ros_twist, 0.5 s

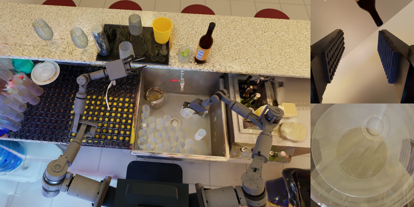R 533 -218 312, 12 32 -94, -33 -88 -34, 77. L 619 99 752, 28 -95 16, 77 32 56, 35. Camera 20 -3 1602, 39 2 -92, 7 -100 1

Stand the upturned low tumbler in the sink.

right_twist: {linear: {x: 0.012, y: -0.098, z: -0.337}, angular: {x: -0.36, y: -0.49, z: 0.71}}
right_gripper: {position: 0.036}
left_twist: {linear: {x: 0.000, y: 0.000, z: 0.000}, angular: {x: 0.00, y: 0.00, z: 0.00}}
left_gripper: {position: 0.036}
